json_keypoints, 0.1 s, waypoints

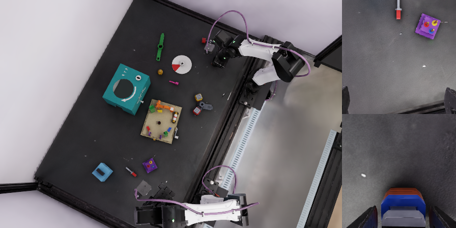R 225 -354 28, 26 3 -97, 1 -100 -2, 42. L 217 373 241, 36 -10 -93, -26 -97 0, 80. Camera 192 275 1369, 9 -20 -98, -90 -43 0
{"right": {"points": [194.4, -356.8, 143.8, 225.1, -322.7, 28.6, 225.5, -384.6, 27.1]}, "left": {"points": [173.3, 384.5, 351.9, 203.7, 324.3, 240.8, 229.4, 421.0, 240.5]}}

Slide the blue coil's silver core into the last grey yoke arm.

{"right": {"points": [197.6, -355.8, 136.7, 228.1, -322.8, 21.3, 228.3, -383.4, 20.0]}, "left": {"points": [174.0, 383.3, 352.9, 203.6, 323.6, 241.2, 228.9, 420.7, 241.1]}}
